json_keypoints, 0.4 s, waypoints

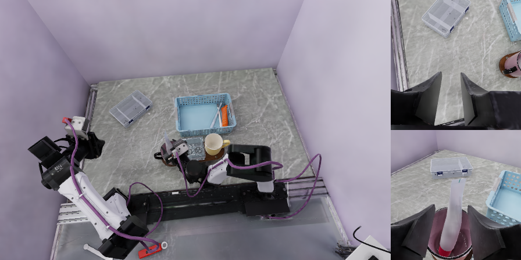R 214 93 153, 85 52 8, 52 -85 2, 55. L 207 347 261, 85 -21 -48, -23 -97 2, 34. Camera -148 -1 940, 47 -3 -88, -10 -100 -2
{"right": {"points": [112.4, 30.5, 144.4, 194.6, 125.2, 152.9, 233.7, 61.7, 154.1]}, "left": {"points": [105.1, 373.0, 317.9, 201.1, 321.3, 261.0, 213.6, 373.4, 260.1]}}

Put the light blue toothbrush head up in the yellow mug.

{"right": {"points": [80.7, 6.4, 156.6, 164.7, 99.7, 150.2, 202.9, 35.9, 157.8]}, "left": {"points": [105.1, 373.0, 317.9, 201.0, 321.1, 261.1, 213.7, 373.6, 260.1]}}
